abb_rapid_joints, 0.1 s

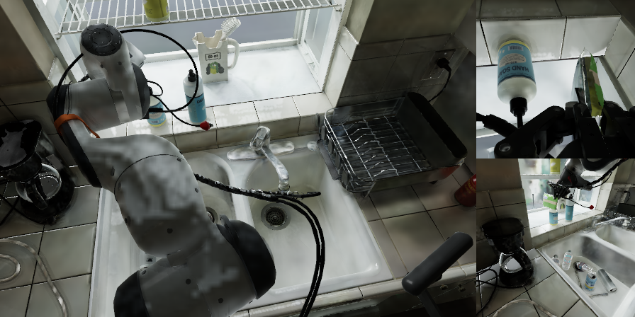R joints 28 21 -8 -78 7 132 13, 751 292 296, 50 25 -83, -13 97 21, 11. Camera 61 36 885, 59 -7 -80, -13 -99 -1
MoveAbsJ [27.5,21.1,-8.4,-78.0,6.8,132.5,12.8], vmax, fine, tool0;
g_MoveTo 10.9;

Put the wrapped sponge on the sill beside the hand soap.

MoveAbsJ [28.7,38.1,-7.9,-57.8,1.3,125.8,9.9], vmax, fine, tool0;
g_MoveTo 0.2;
